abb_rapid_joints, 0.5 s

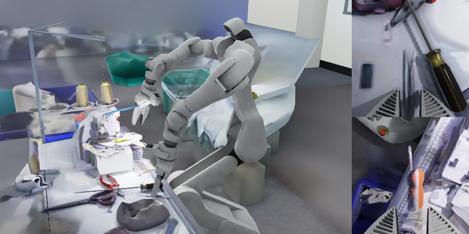R joints -55 -88 -30 -139 -26 -15 74, 281 -313 119, 30 -8 -95, 75 64 18, 46. L joints -47 76 158 -128 -107 27 33, 238 273 19, 26 -9 -96, -32 -95 0, 31. Base. Camera 340 1676 871, -13 -93 -34, -99 13 0
T_ROB_R: MoveAbsJ [-55.4,-88.4,-29.9,-139.4,-25.7,-15.1,74.0], vmax, fine, tool0;
T_ROB_R: g_MoveTo 45.7;
T_ROB_L: MoveAbsJ [-47.0,75.8,158.0,-127.6,-107.2,27.4,32.7], vmax, fine, tool0;
T_ROB_L: g_MoveTo 30.5;
Set_base [0.0,0.0,0.0];

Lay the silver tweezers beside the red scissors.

T_ROB_R: g_MoveTo 46.0;
T_ROB_L: MoveAbsJ [-47.4,74.8,158.6,-127.3,-107.6,26.5,32.4], vmax, fine, tool0;
T_ROB_L: g_MoveTo 31.0;
Set_base [-0.1,-0.1,0.0];
